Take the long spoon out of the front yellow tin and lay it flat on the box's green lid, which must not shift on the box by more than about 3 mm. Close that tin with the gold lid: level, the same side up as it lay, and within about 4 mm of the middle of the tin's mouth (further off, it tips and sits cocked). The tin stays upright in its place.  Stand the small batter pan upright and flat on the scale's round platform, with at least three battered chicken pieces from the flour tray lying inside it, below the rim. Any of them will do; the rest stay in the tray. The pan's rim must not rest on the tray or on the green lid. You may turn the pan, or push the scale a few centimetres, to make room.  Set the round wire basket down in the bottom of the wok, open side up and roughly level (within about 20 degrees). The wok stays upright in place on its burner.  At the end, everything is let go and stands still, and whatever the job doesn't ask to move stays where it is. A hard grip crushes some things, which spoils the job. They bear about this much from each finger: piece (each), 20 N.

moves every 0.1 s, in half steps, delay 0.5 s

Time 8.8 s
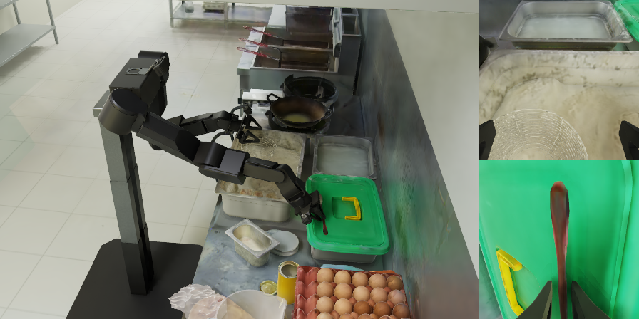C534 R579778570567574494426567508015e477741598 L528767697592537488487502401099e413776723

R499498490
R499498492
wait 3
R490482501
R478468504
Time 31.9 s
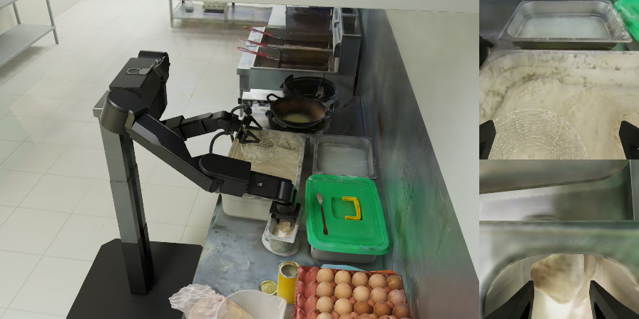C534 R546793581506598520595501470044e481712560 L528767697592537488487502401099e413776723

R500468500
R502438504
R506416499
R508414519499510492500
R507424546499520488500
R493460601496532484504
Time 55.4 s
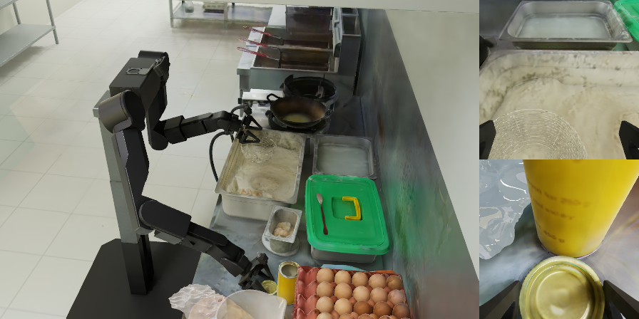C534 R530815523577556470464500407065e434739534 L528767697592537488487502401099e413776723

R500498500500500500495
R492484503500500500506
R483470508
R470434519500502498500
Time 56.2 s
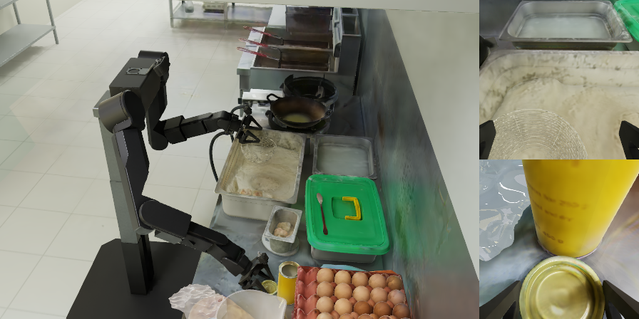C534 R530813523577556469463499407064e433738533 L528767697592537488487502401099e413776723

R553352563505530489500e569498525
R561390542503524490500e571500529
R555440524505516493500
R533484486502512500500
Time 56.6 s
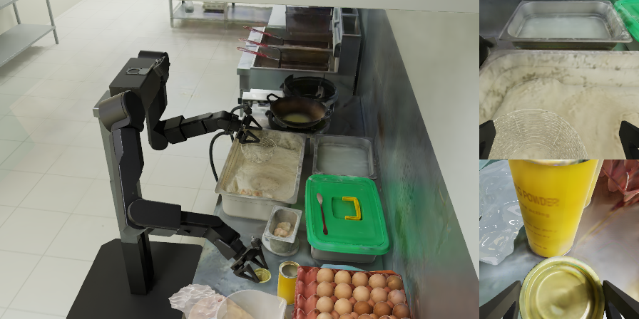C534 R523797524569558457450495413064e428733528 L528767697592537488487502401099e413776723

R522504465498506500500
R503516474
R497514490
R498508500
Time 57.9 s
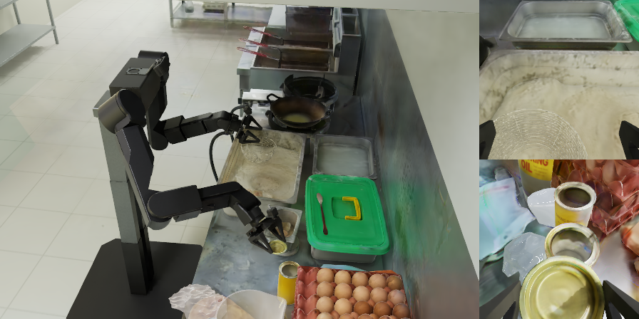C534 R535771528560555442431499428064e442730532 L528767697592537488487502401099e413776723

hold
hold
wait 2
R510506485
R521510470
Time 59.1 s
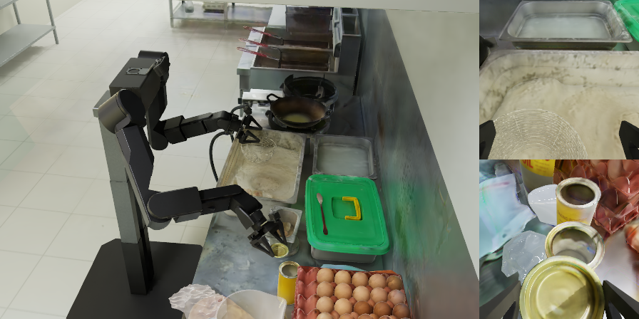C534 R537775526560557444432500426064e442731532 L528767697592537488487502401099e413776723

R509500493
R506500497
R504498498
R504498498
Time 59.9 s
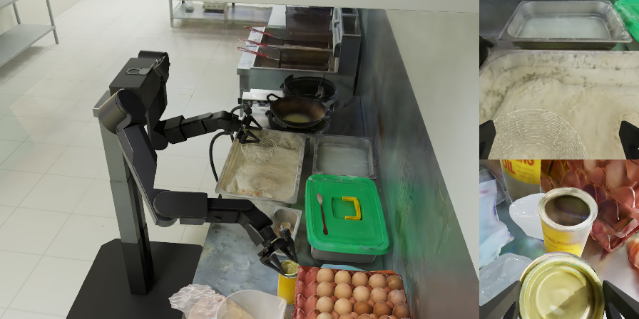C534 R544780514559556442431499428064e446731535 L528767697592537488487502401099e413776723

R502498502502500500506
R502498502
hold
hold
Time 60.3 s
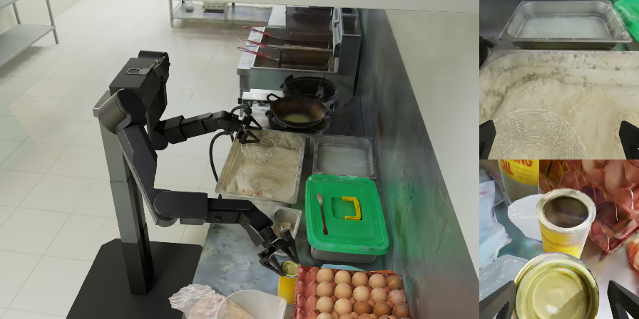C534 R544780513559556442430499428074e447731535 L528767697592537488487502401099e413776723

L500502498503500508495
L498504496503500514495
R500498502500500500495 L499500492507502525484
R500498502500500500495 L497500488510504537487
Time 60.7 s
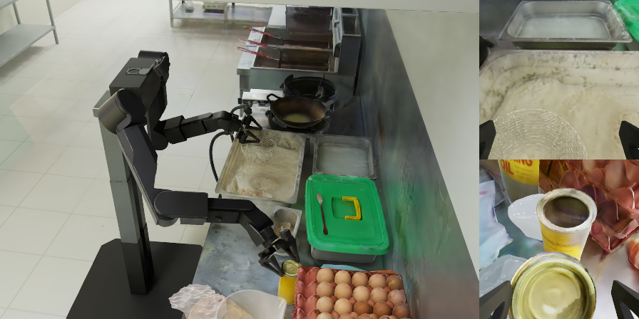C534 R545780513559556442430499428080e447731535 L528767697592537488487502401099e413776723

R502492502500500498495 L500492482512506541477
R502484502 L500494482513504547485
R498470504 L500498484515504549476
R498454504 L502504484515506549485
R484432518500498500500 L502514486513504545481
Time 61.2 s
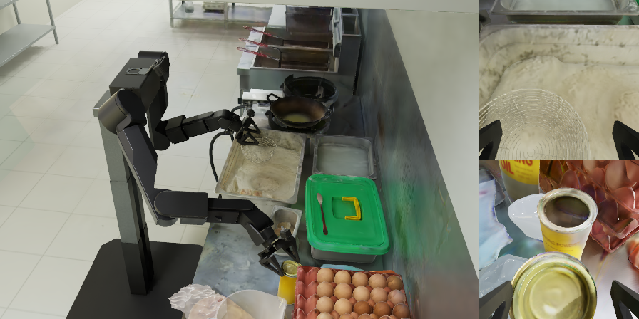C534 R545780513559557442430499428076e447730535 L526771696583555489486502401085e417776722

R465418526500498504500 L498520518531510541491e713268726
R451432552507494509500 L492522521524506534492e652320626
R447452572514494515500 L489522513519504526500e594384554
R464468560511494511500 L498514516515502508500
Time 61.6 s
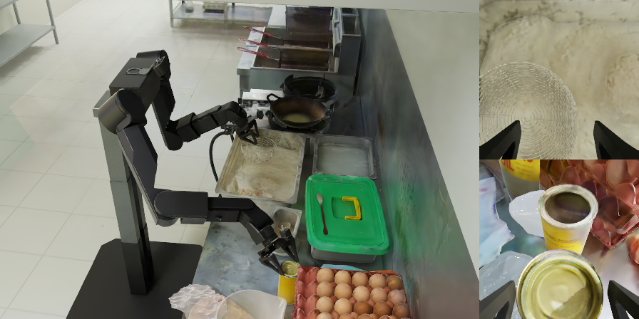C534 R544780515558559443430500429073e447730534 L524771692558581491483501401053e435771725

R482472536504494504500 L500508504
R488480505 L498506498e513482505
R493484491 L498506498e513482505
R497488486
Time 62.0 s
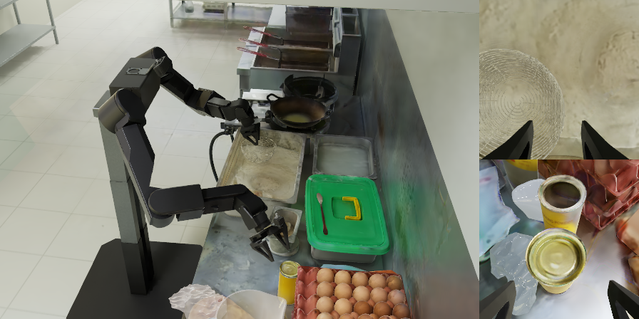C534 R535772523551568447428500430073e444725530 L524772691538592496478504402037e463745753

R497488488 L503500508
R499490490 L503500506
R500492496
hold
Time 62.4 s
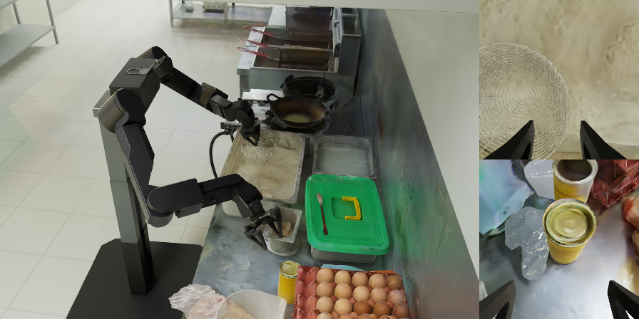C534 R532769531549573453430500428073e444722528 L523774691536593498478507403037e467739755

hold
hold
hold
hold
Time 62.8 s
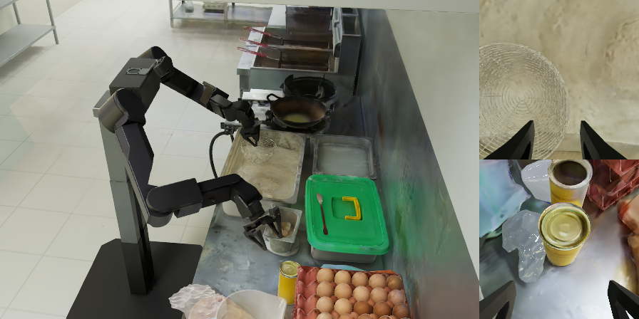C534 R531768529549572452430500428073e443722528 L523774691535594499478507403037e468738755

hold
hold
hold
R503502494502492502495
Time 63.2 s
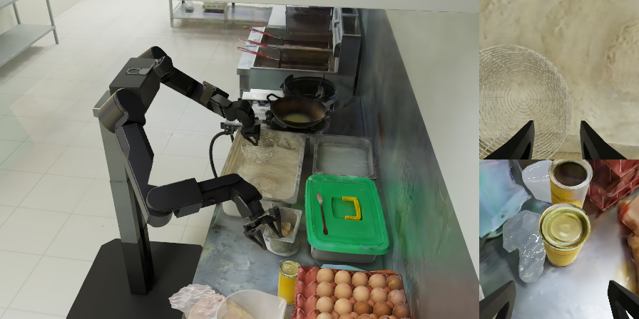C534 R531768529549572452430500428073e443721527 L524774691536593499478507403037e468738756

R505506487503484506495
R499510470505482508492
R500512464505478510492
R499514456505478510492
R499514454505480510492
R501512454503480510492
R503510455503480510492
R500510462503488508492
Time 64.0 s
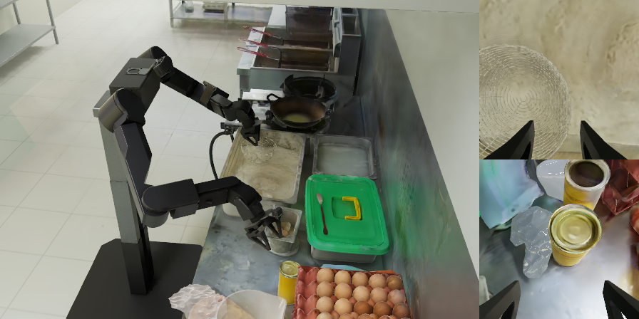C534 R533768529554575461442500419064e440718525 L524774691536593499478507403037e469738756

R496512466503494506492
R498510482502498504492
R499506488500502502492
R499504494500502500492
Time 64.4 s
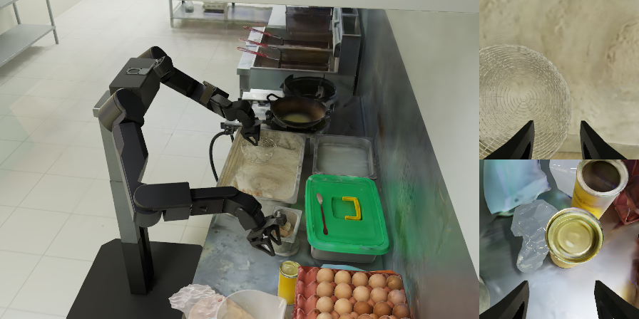C534 R534770524556579475459500409051e435714521 L524774691536593499478507403037e469738756

R500504496500502500492
R500504496502500502492
R498504498502500502492
R499502494500502500492
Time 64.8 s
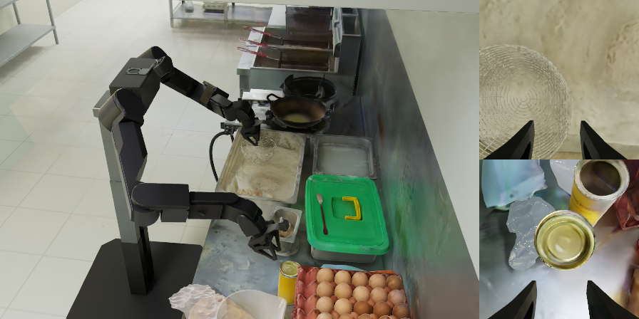C534 R534771520555581479465500406038e435712520 L524774691536593499478507403037e469738756

R500502498500502500492
R500502498500500500492
R500502500500500500493
R500500500500500500495
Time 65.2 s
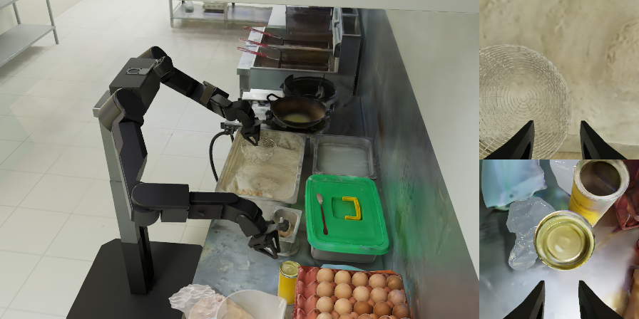C534 R534772520555581479465500406025e435712520 L524774691536593499478507403037e469738756

R500500502500500500495
R500500502500500500495
hold
hold
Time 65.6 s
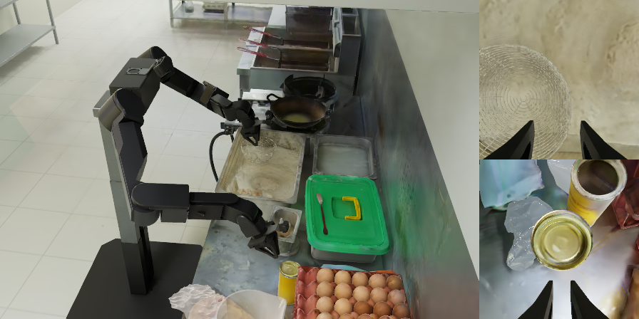C534 R534772519554581479464500407012e435712520 L524774691536593499478507403037e469738756

hold
R502512496
R503524490
R499536486
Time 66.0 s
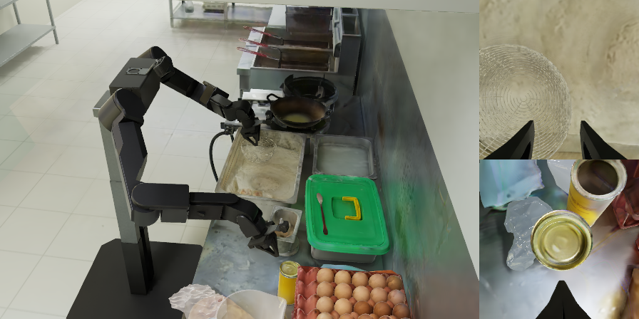C534 R534772519554581479464500407000e435712520 L524774691536593499478507403037e469738756

R497542494
R497546506
R493550507
R494540505
R496530502
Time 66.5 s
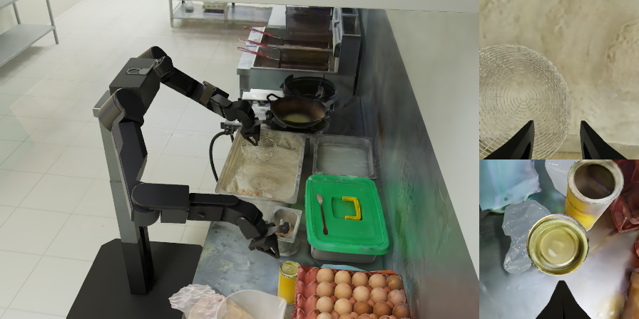C534 R534772517556580478464499407000e435712521 L524774691536593499478507403037e469738756

R500524504
R504520504
R507516505
R508512503
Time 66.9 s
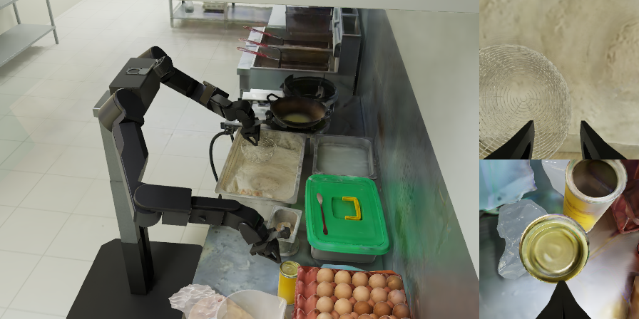C534 R535777516556580478464500407000e436714522 L524774691536593499478507403037e469738756

R508506503
R510502503
R509500505
R506500503
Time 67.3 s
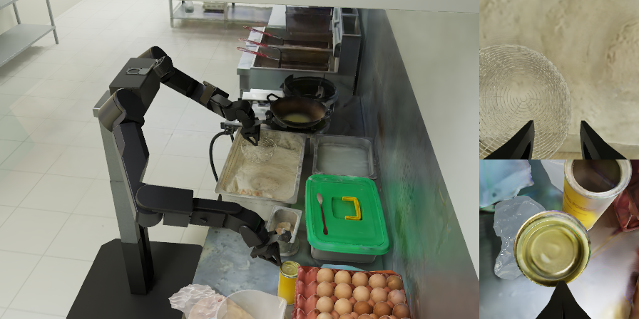C534 R536779516555581478463500407000e437715522 L524774691536593499478507403037e469738756

R501500506
R497496506
R497484508
R495472507
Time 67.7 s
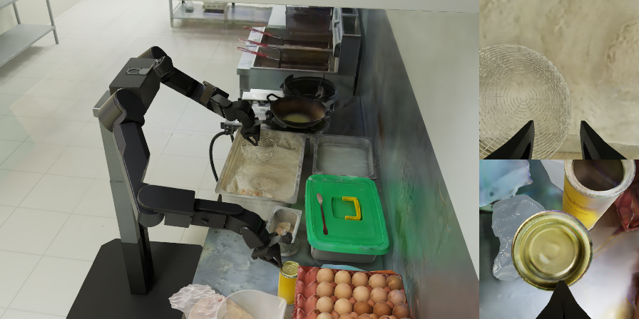C534 R536780515554581479463500407000e438715523 L524774691536593499478507403037e469738756

R494454505
R494440499
R495444507
R491458513
R493476513
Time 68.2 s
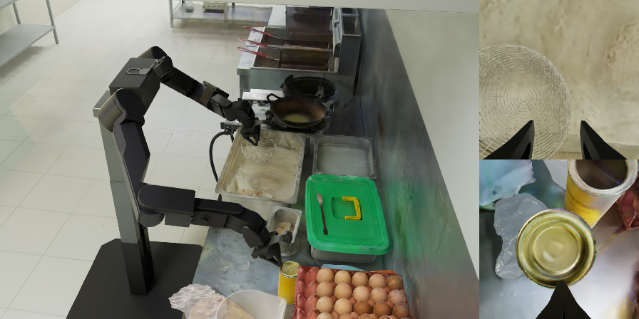C534 R536780517554582479464500407000e438715523 L524774691536593499478507403037e469738756

R496486504
R498494498
R498494496
R498494496
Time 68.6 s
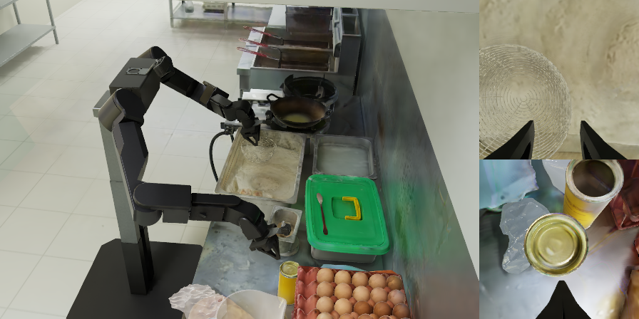C534 R534772517553582479463500407000e436712521 L524774691536593499478507403037e469738756

R498494496
R498496498
hold
hold
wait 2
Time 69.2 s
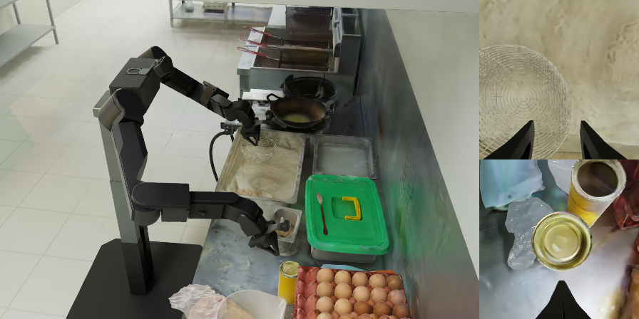C534 R534771519554582479464500407000e435711520 L524774691536593499478507403037e469738756

hold
R491494511500498496508 L498518496
R480488524499496492508 L495536492
R455480553498492482523 L487568489
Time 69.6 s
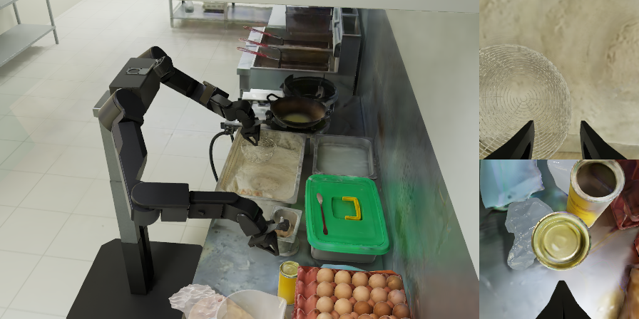C534 R534770519554581479464500407000e434711520 L524774691536593499478507403037e468738756

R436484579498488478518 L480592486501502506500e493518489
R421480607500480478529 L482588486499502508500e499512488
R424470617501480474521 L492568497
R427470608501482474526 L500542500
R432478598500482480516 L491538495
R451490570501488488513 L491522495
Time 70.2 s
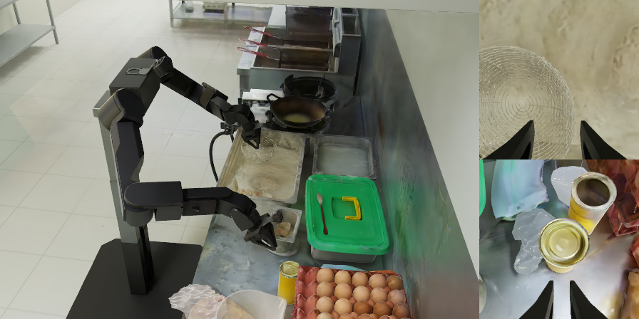C534 R530764522563574476465500406017e428710518 L524781691538593499479507402037e467740755

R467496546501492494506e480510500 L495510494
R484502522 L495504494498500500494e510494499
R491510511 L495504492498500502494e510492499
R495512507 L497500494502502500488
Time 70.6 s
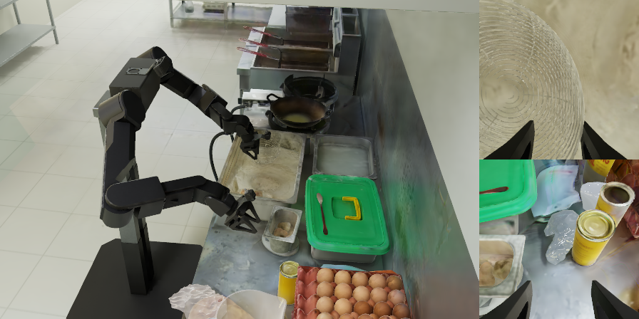C534 R517757540579559482474504403051e417708515 L523792691536593500478508403037e467741754

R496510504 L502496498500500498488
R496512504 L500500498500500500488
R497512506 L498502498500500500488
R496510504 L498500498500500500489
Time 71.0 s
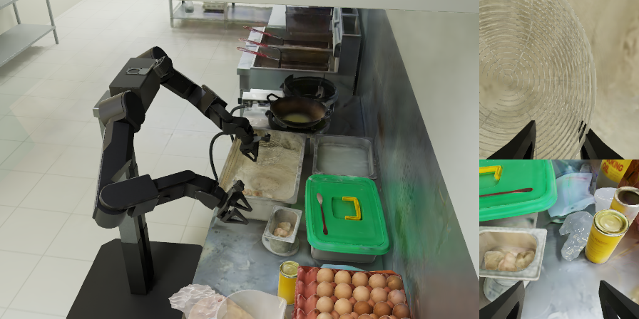C534 R512754547583554485479505402059e413708515 L522794690535594498478507403033e466742754

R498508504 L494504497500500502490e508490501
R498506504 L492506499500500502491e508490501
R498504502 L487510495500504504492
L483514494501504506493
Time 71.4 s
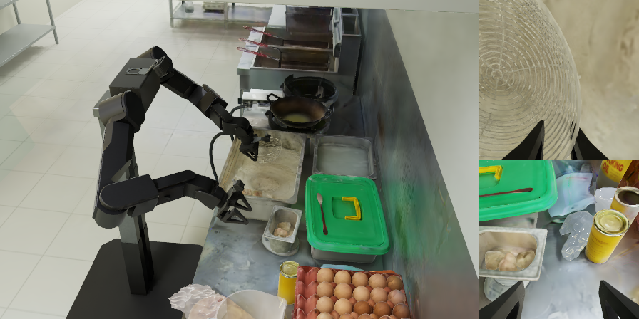C534 R512755547583554485479505402059e413708515 L523794690536593499478507403020e467741753

L481516494501502508493
L481516494501502508495
L481518494499502506495
L479518494499504506504
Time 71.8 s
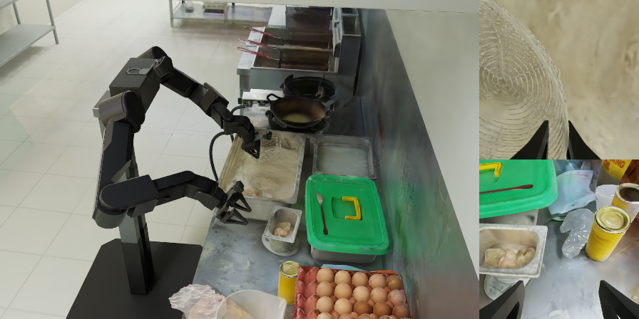C534 R511756547582555485479505402059e413709515 L525792691539592500480508402013e469740754

L479518494501502508500
L479518494501502508500
L479518492501502506500
L479500492501502506500
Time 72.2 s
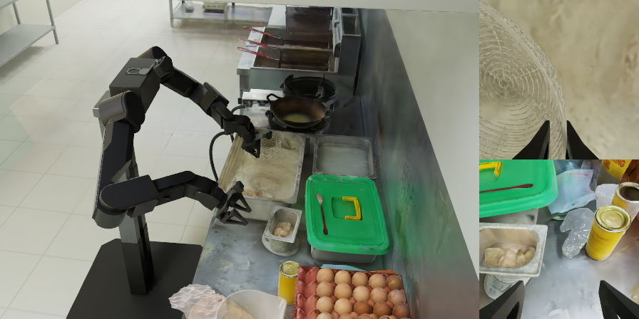C534 R511756547582555485479505402059e413709515 L525791691539592500480508402012e469739754

L479480492501504508500
L485448496501504506500
L496418498
L511380507500504496504
L522352514499504492504e544398532
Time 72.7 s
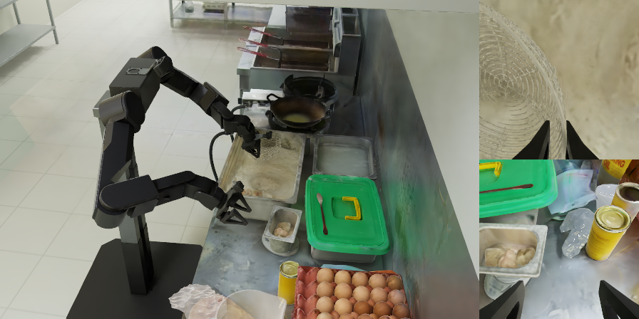C534 R511756547582555485479505402059e413709515 L525791691539592500480508402012e469739754

L535340522501502488500e542382534
L533346531503504492500
L550390557503502494500
L569422581503502494500
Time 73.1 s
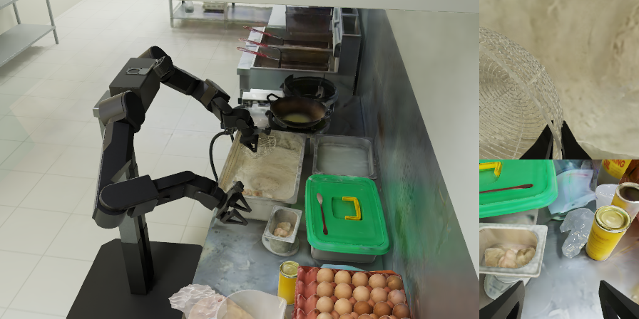C534 R511756547582555485479505402059e413709515 L522782691531595500479507402006e472733756

L591460615504494496500e469432552
L604478630504490496500e474434543
L608488639508490495500
L601504636504490500500
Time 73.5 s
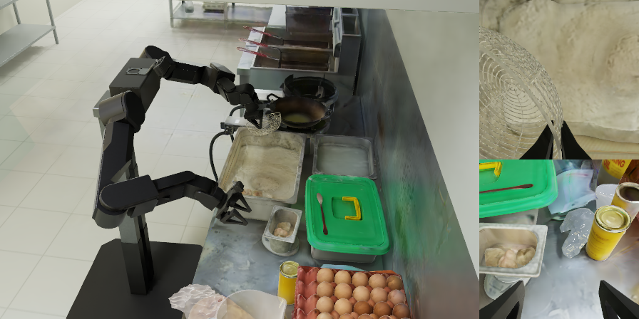C534 R511756547582555485479505402059e413709515 L527754696534594500477509403006e478714762

L601504632504490500500
L603496636504488498500
L594492625502488496500
L580496610500488498500
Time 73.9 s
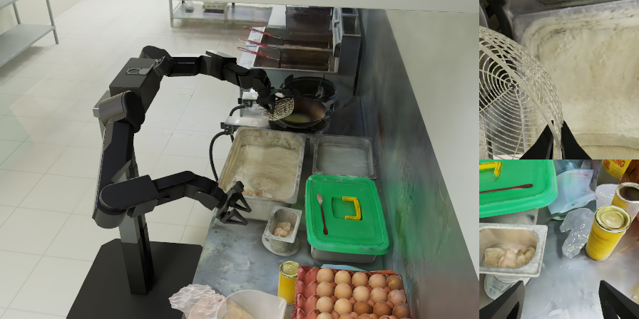C534 R511756547582555485479505402059e413709515 L543747714536593501474511404006e474703770

L555498566498492498500
L538496538498492498500
L518494514
L512492503
